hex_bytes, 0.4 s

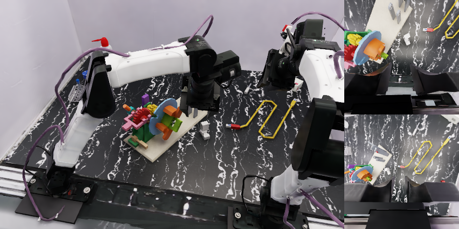R 289 483 642, -16 68 71, 96 27 -4, 33. L 81 547 585, 5 88 48, 99 1 -12, 58. Camera 716, 0 69 72, 100 0 0

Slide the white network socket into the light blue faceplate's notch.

800800800800800800A0B7D694FA297FF9125EA5A4
